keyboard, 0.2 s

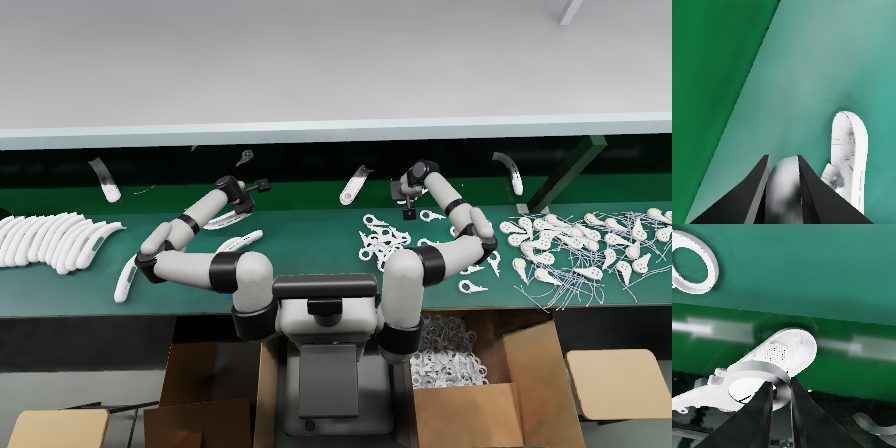R 231 1116 694, 14 95 27, -99 15 -3, 11. L -331 1090 630, 10 99 6, 46 1 -89, 17. Camera 1194, -2 89 46, 100 2 0

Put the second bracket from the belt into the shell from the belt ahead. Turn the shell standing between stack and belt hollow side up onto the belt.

R> a12 f10 w26 i1 q6 l2 x11 L> f1 s1 x17
